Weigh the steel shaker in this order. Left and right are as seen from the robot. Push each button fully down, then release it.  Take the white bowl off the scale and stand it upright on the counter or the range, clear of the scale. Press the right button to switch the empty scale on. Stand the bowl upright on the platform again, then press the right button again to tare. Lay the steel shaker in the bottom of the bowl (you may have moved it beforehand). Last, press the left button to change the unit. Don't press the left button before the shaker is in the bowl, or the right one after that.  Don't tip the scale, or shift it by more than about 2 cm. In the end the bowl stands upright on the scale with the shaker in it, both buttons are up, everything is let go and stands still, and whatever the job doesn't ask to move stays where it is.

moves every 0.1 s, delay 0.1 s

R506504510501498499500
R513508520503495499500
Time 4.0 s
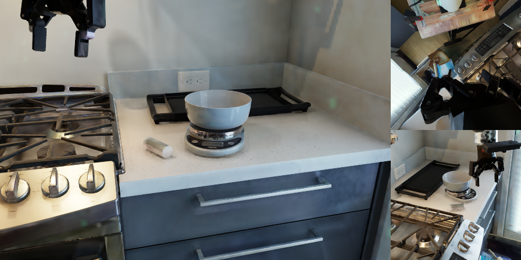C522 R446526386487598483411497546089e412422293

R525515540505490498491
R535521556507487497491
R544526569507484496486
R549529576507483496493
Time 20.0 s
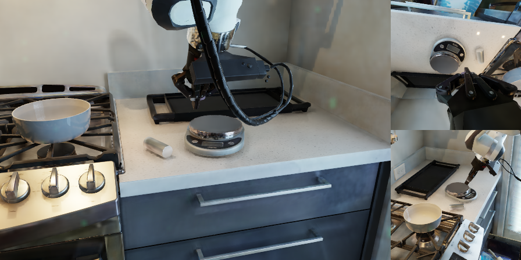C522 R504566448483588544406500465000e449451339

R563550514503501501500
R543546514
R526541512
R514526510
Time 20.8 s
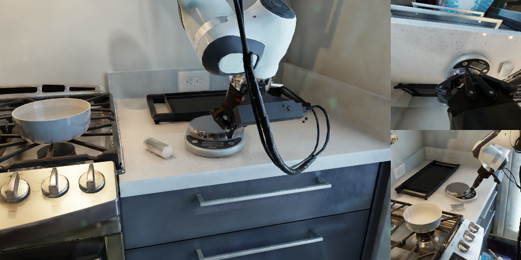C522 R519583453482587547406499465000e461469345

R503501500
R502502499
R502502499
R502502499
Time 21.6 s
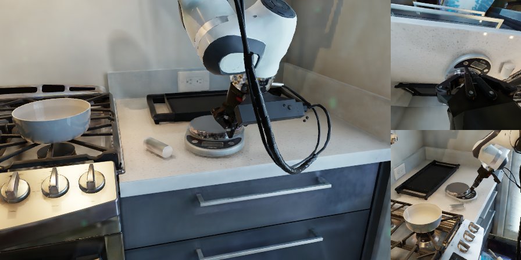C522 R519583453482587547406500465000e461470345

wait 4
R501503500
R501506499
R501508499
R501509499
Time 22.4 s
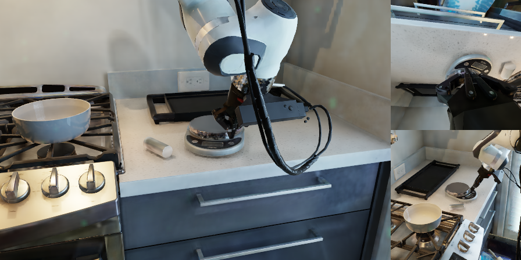C522 R520584452483587547406500466000e461470345

R501510500
R501509501
R501509502
R500509502
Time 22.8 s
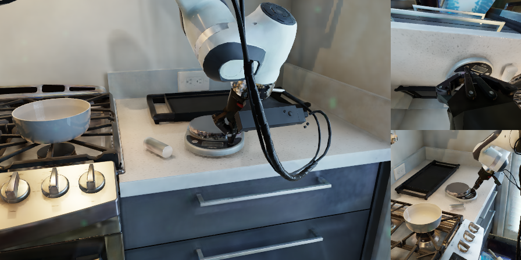C522 R520586452483587546406499466000e461471346

R500511502
R500514501
R499517501
R500500500
hold
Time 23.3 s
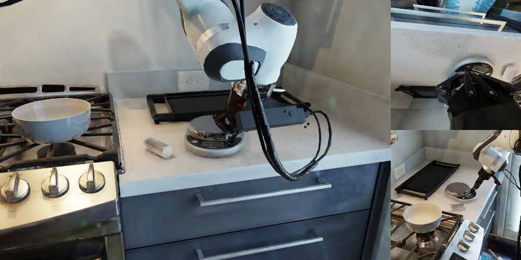C522 R520586452483587547406500467000e461471346

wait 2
R499489498
R499478496
R482464494498501499514
R464451492496502499500
R441442489494502498500
R426437485492503498494
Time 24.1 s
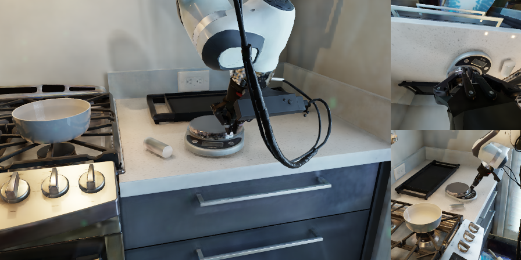C522 R516577454485587546406501467014e457464344

R415442481491503497500
R411449476491504496500
R408462473491505496508
R407473471491505496508
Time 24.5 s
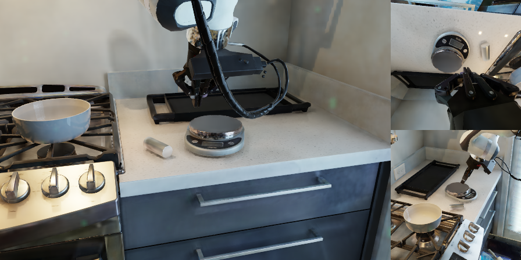C522 R492561455488591540405502469010e442449341

R407484472492505496508
R408490473492505496500
R409495475493505496506
R411497477493505496500
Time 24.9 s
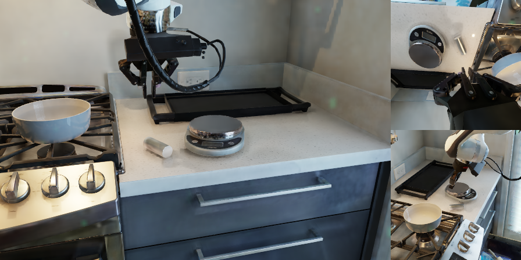C522 R463558452493594533404503471018e428439337

R413497479494505496508
R414497480494505497500
R415496482495505497506
R416496483495505497500
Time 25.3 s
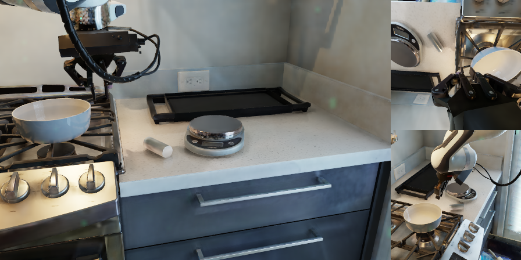C522 R435559450497596527404504473026e418436335

R417496484495505497506
R417496485495505497500
R423497485494505497507
R429497484493505497500
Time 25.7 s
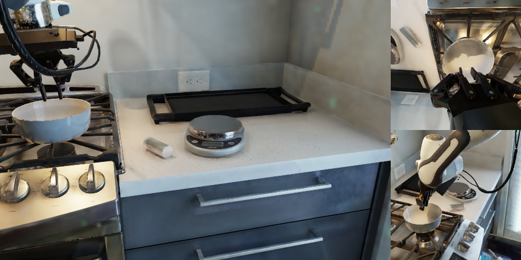C522 R407559449500597524403507475033e410434334

R448496486494505497500
R464495490495504498500
R485495493496504498500
R499496494496503498500
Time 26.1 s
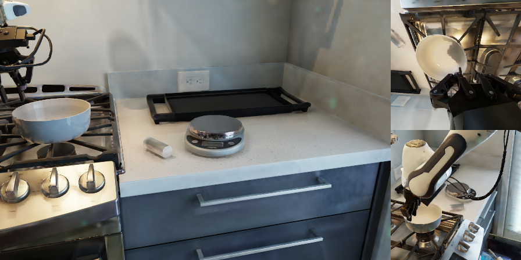C522 R390559446502598521403507477036e405434334

R505497495497503498500
R506497495497502499500
R504498494497502499500
R502498494497502499500
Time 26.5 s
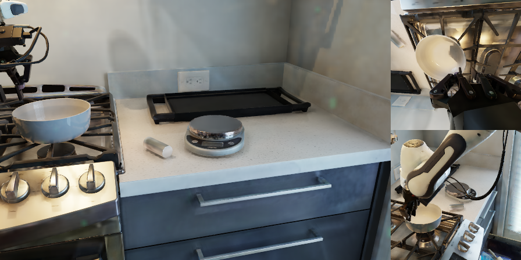C522 R392559446503598520403508478036e405434333

R501497495
R500497497
R500497498
R500498498
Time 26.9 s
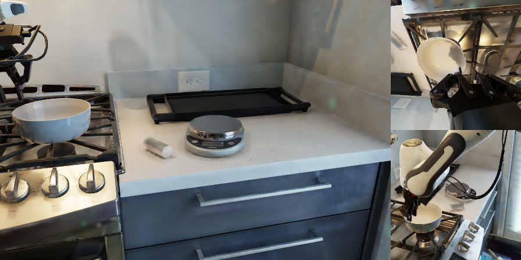C522 R392559446504598518402508479036e404434333

R501498498
R500499498
hold
hold
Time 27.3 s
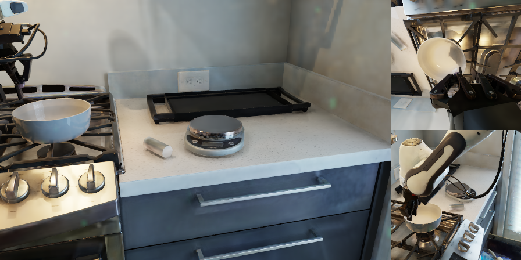C522 R392558445504598518402508479036e404434333

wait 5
R501511499
R501522499
R502534500
R502543504
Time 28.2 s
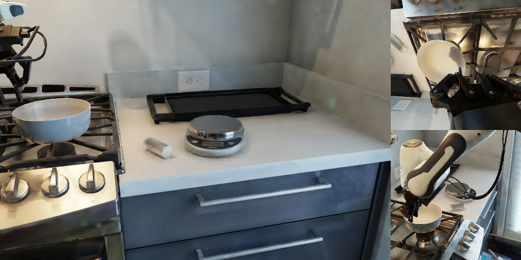C522 R392561443505599516403508479036e404435334

R501542507
R500537509
R499524510503500501465
R499513511503500501465
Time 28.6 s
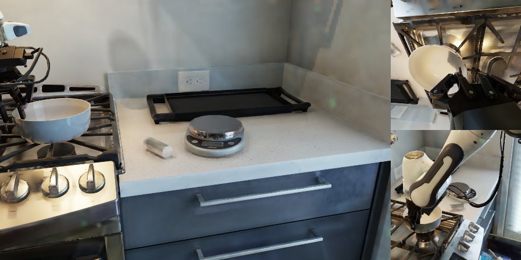C522 R393572442505599516403508479032e404438338

R499506511503500501468
R500503511503500501479
R500503511503500501489
R500504510503499501495
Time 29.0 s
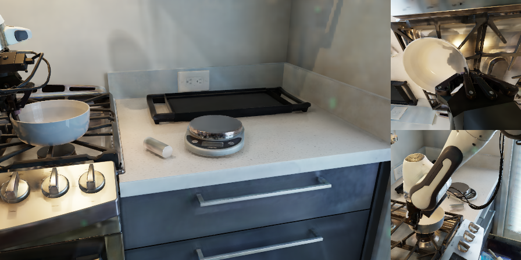C522 R393572442505599516402508479005e403438339

R499504510503499501495
R500504509502499501495
R500504507
R500505505
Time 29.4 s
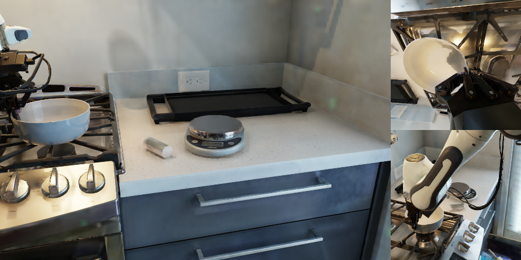C522 R392572444504598518402508480005e403439340

R500505504
R500505503
R500493502
R500482501
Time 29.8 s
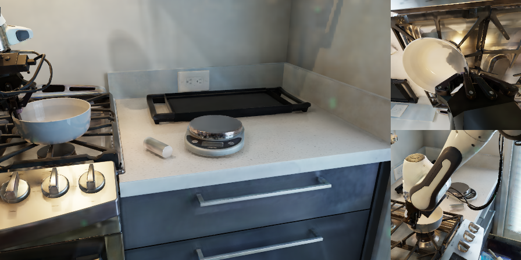C522 R393572445504598519402508479005e404439340

R499474500
R499467498
R498471495
R498476492
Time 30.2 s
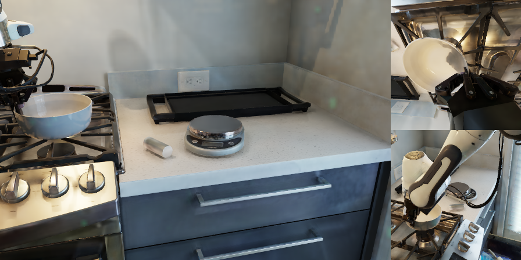C522 R393568447504598521403508479005e404438339

R498483490
R498487489497500500495
R498489489497500500495
R498489489497500500495
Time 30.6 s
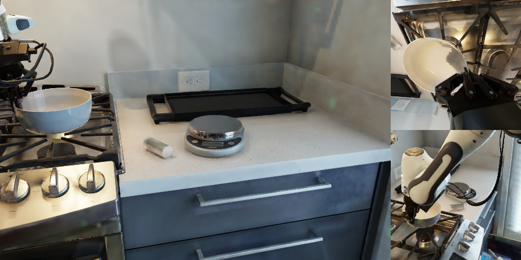C522 R393566447504598520403509479005e404437338

R498489491
R499491493
R500495495
R501499496
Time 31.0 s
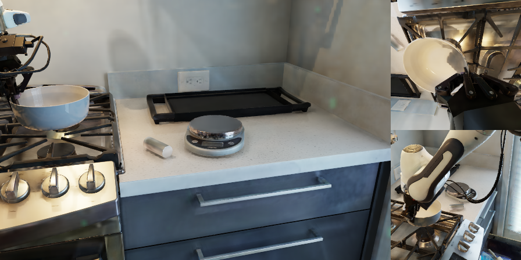C522 R392563446504598519403508479005e404436336

R501503497
R500503498
R500502499
R499501501
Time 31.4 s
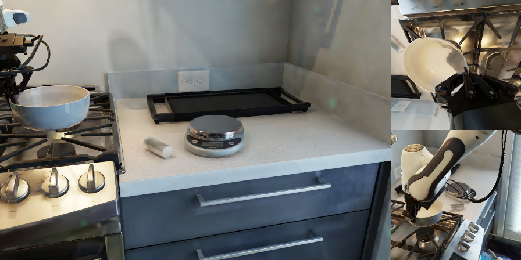C522 R393564444504598518403508479005e404436335

R499500502
R499500502
R499500502
R500500502
R500500502
R500500502
R500500502
R500500502
hold
